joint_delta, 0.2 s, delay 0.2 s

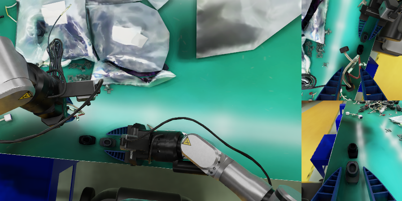R joints -23 -24 58 -78 77 -33 -5, 219 124 12, -1 90 -43, 100 1 0, 47. L joints -60 83 -59 -122 -85 -74 -70, 284 217 196, -9 -19 -98, -94 -30 14, 34. Camera 181 -5 1040, 17 2 -98, 10 -100 0

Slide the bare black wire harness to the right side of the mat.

R429383507375541459623501 L490453482482461489555466
